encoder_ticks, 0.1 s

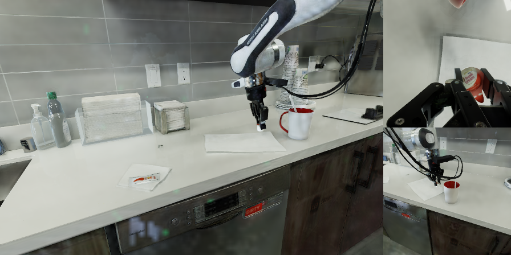R joints -15 32 6 -92 -17 122 -71, 657 -165 56, -8 -19 -98, -94 34 1, 29. Camera 42 398 314, 88 -36 -31, -40 -92 -5
1874,2409,2112,998,1859,3435,1236,29

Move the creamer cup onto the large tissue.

1875,2414,2107,966,1853,3473,1258,28
